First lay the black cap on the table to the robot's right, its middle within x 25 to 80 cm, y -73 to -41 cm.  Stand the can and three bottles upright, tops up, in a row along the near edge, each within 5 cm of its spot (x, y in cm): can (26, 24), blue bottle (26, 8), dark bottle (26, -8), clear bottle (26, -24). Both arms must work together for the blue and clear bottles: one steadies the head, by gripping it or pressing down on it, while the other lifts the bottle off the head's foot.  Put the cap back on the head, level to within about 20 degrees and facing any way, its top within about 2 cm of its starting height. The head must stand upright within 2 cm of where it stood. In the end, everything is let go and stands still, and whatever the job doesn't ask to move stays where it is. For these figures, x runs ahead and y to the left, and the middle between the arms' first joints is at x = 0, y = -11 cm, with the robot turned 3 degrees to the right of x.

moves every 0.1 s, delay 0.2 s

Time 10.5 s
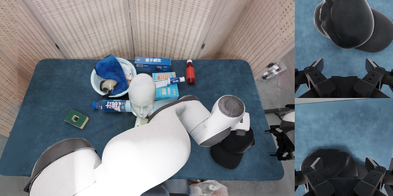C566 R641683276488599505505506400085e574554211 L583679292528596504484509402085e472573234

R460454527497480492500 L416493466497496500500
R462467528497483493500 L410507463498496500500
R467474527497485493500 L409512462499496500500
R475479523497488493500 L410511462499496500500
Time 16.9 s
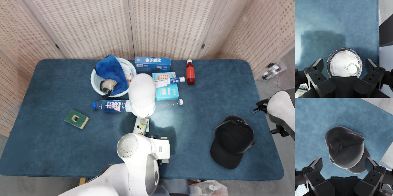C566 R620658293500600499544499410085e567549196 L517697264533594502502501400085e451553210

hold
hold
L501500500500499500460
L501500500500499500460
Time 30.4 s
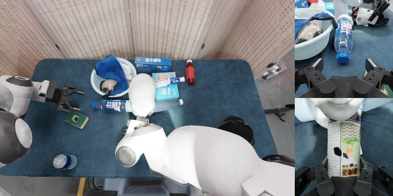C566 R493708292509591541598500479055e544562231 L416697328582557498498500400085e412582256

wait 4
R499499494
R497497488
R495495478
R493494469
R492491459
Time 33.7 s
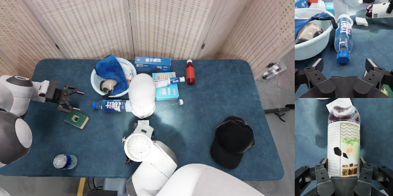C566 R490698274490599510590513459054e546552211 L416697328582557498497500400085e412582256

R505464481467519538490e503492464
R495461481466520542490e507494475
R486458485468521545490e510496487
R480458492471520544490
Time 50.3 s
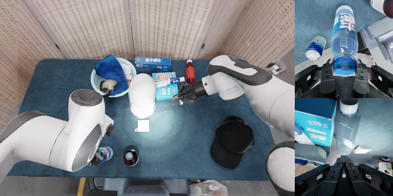C566 R537689331421560488525514404001e582577245 L447660256474589463583501444037e442551173

R501500499499500499540 L499502499488500506490
R501500499499500499540 L498502499484500509490
R501500499499500499540 L497503501483500511490
R501500499499500499533 L496504502483500511490
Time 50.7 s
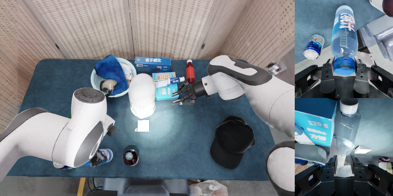C566 R537689331421560488525514404040e582577245 L447661255473586456583498444037e442550179

R500500499499500499521 L496505503484500510490
R500500499500499499509 L495504502486500510490
L495505501490500508490
L494506500494500506490
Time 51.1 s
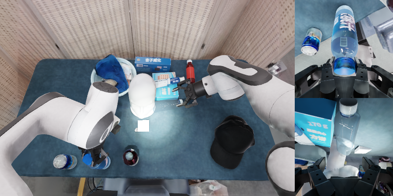C566 R538689331421560488524513404073e582577245 L447663255467576444583496444037e441549192

L494506499496500505490
L493505498498500504490
L493502498499501504490
L493500498500501504490
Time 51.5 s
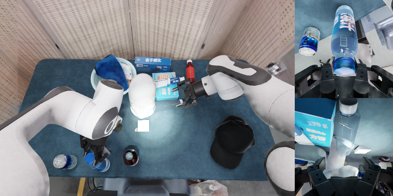C566 R537690331421560488525513404073e582577245 L448667255466573440584494445037e440549201

L493500498500501504490
L493500498500501504490
L493500498500501504490
L493500498500501504490
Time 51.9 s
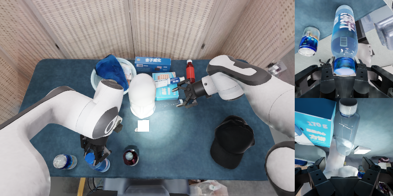C566 R538689331422561488525513404073e582576245 L448667255466572440584494445037e440549201

L494500498500501503490
L495500497
L496500497
L497500497
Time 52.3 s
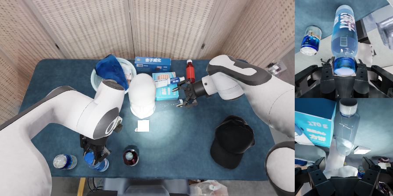C566 R538689331422561488525513404073e582576245 L447667256463572441583497444037e441549201

L498500496
L499500497
L499500497
L500500498
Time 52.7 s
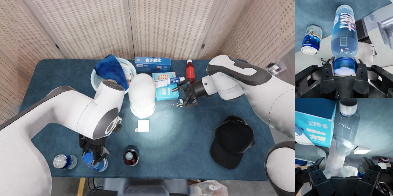C566 R538689331422561488526513404073e582576245 L446667256463572441583497445037e441549201

hold
hold
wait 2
L500499499500500500538
L500499500500500500538
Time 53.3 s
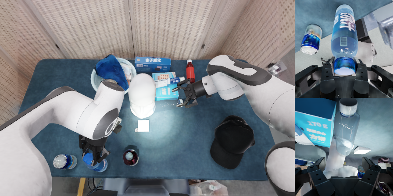C566 R538689331422561488526513404073e582576245 L446667255463571440583497445037e441549201

L500499500500500500538
L501500501501500500529
L502500503501500500516
L502500503
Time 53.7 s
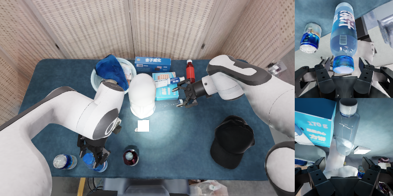C566 R538689331422561488526513404073e582576245 L446666254463570439583497445072e441549201

L502501503
L501501503
L501501502
L501501502
L501501501
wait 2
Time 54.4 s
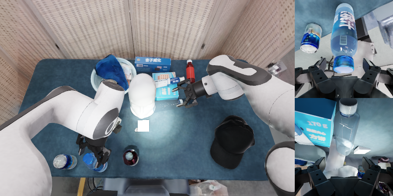C566 R537689331422561488526513404073e582576245 L446666255463571440583497445074e441549201

L504494506
L508487512
L514477522501502498500
L520469529501503496500
R497504498504501501500 L529466540504509491500
R494508495508502501500 L536465548506514485500
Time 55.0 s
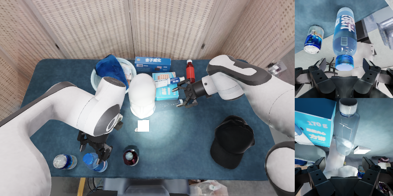C566 R537689331422561488526513404073e582576245 L449662260463573443583498444074e441549201

R490514492515504502500 L542468553507519480500
R486516489520506503500 L544470554508521477500
R485517484523506503500 L546473554509522475500
R486515481524507503500 L547475554509522474500
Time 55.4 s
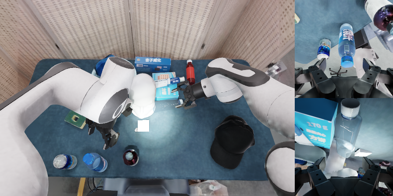C566 R535694331420560495524524406073e582576244 L459651276465584457571494430074e441549201

R488513482522507502500 L547476554509522474500
R489513485521506501500 L547477554509522474500
R490513492514505500500 L547481556509522474500
R489513499508504499500 L547486559509523473500
